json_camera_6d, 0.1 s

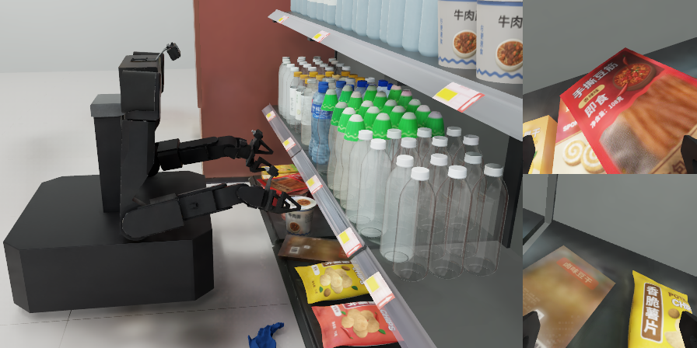R 94 101 1702, 93 26 27, 29 -1 -96, 95. L 35 -56 2119, 92 30 24, 1 61 -79, 99. Camera 892, 0 -94 -34
{"right": {"position": [0.094, 0.101, 1.702], "rotation": [0.247, -0.965, 0.089, 0.286, -0.015, -0.958], "gripper": 0.095}, "left": {"position": [0.035, -0.056, 2.119], "rotation": [0.383, -0.735, -0.560, 0.012, 0.610, -0.793], "gripper": 0.099}}

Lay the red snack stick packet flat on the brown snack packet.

{"right": {"position": [0.083, 0.104, 1.720], "rotation": [0.154, -0.966, 0.207, 0.373, -0.137, -0.918], "gripper": 0.085}, "left": {"position": [0.034, -0.054, 2.120], "rotation": [0.382, -0.735, -0.560, 0.012, 0.610, -0.793], "gripper": 0.099}}
